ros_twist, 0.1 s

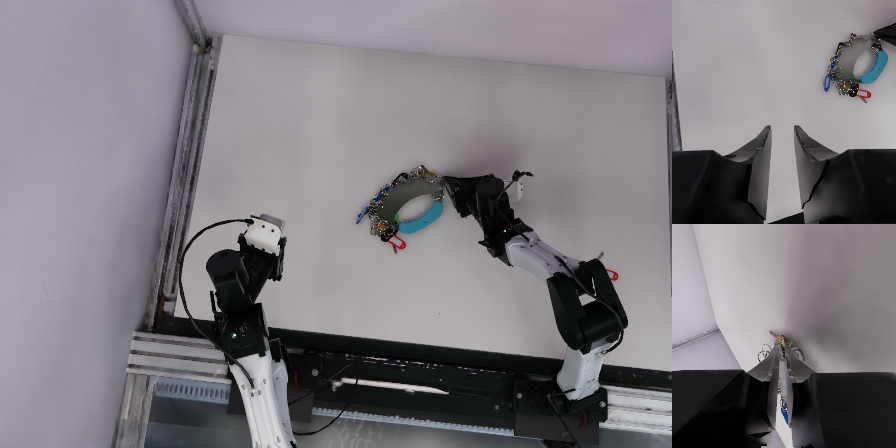R 457 -41 32, 75 27 -61, -52 -33 -79, 1. L 242 315 232, 87 -24 -43, -26 -97 2, 19. Camera 11 173 1369, 23 3 -97, 11 -99 0

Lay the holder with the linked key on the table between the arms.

right_twist: {linear: {x: 0.000, y: 0.000, z: 0.000}, angular: {x: 0.00, y: -0.03, z: -0.02}}
right_gripper: {position: 0.000}
left_twist: {linear: {x: 0.000, y: 0.000, z: 0.000}, angular: {x: 0.00, y: 0.00, z: 0.00}}
left_gripper: {position: 0.020}
